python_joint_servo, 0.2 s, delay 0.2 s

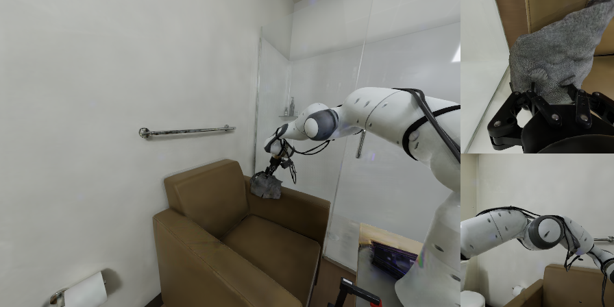R joints -34 67 -9 -61 33 141 -57, 657 -521 6, 34 -4 -94, 4 100 -3, 66. Camera 194 455 396, 64 -74 -21, -75 -66 2
arm.servo_j([-0.598, 1.175, -0.165, -1.068, 0.572, 2.459, -0.993])
arm.gripper.move(0.066)

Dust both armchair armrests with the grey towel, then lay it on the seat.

arm.servo_j([-0.594, 1.226, -0.169, -0.979, 0.563, 2.417, -0.947])
arm.gripper.move(0.029)
